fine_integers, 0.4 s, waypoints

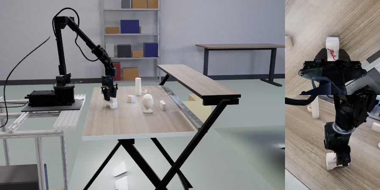R 208 -54 48, 2 0 -100, -71 -70 -1, 27. Camera 189 -1316 362, 13 96 -24, 99 -13 0
20785,-5389,4833,-28895,12128,-215,2741

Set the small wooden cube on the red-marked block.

20817,-5402,4669,-28893,12128,-245,5592
